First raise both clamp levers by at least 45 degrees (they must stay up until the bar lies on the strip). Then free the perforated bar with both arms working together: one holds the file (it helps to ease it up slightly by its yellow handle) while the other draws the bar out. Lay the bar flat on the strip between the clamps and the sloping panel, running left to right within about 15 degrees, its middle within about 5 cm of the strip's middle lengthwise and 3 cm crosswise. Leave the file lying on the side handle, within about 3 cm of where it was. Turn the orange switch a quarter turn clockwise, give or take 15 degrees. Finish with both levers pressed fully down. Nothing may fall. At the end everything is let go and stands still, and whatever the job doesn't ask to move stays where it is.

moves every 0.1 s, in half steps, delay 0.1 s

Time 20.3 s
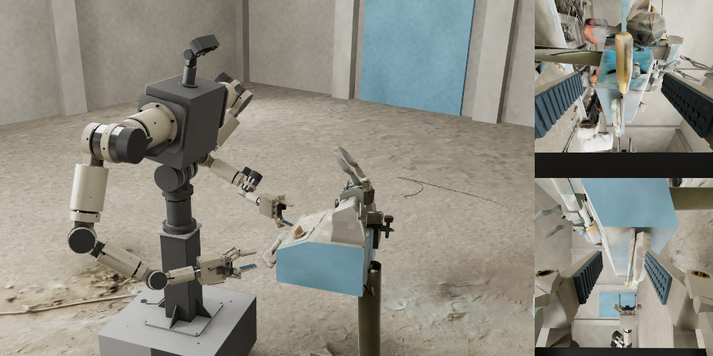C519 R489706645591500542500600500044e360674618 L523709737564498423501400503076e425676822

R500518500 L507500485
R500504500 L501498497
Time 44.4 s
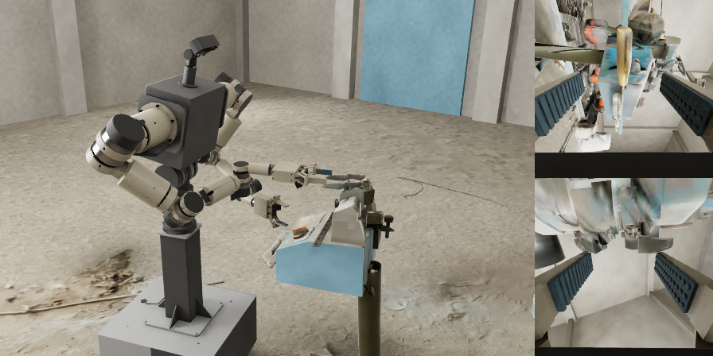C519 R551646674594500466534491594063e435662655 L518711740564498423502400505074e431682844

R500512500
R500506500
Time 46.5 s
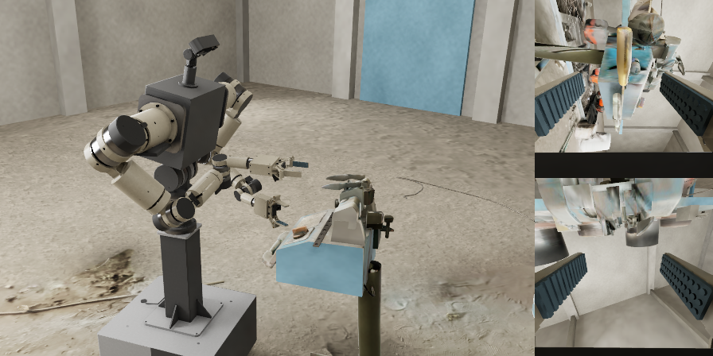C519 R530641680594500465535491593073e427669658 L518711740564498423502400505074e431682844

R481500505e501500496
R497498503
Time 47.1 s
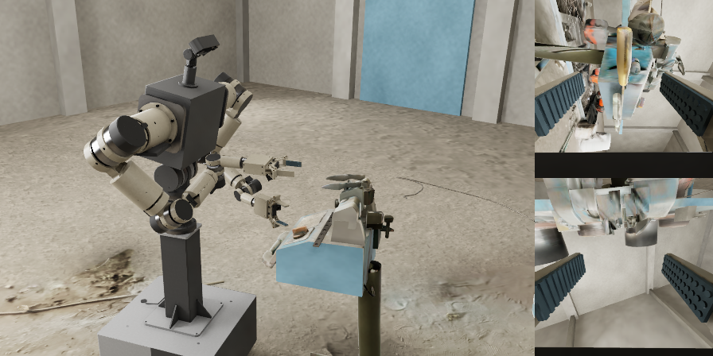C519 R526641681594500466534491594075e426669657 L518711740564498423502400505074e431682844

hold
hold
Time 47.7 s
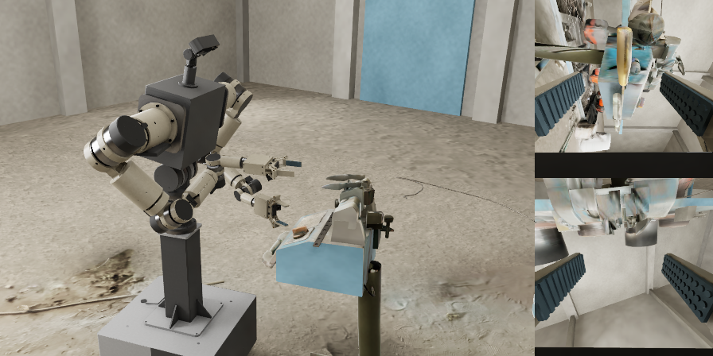C519 R526641681594500466534491594075e426669657 L518711740564498423502400505074e431682844

hold
hold
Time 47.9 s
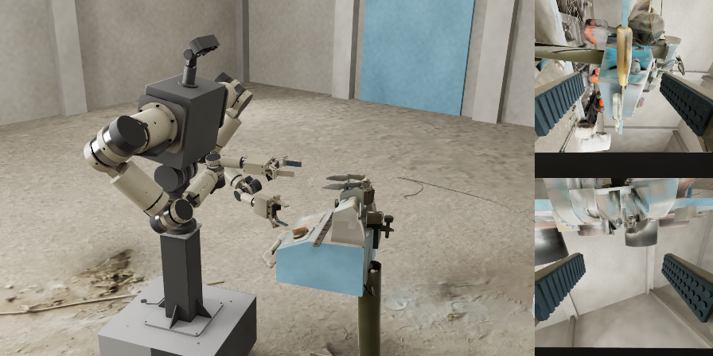C519 R526641681594500466534491594075e426669657 L518711740564498423502400505074e431682844

done
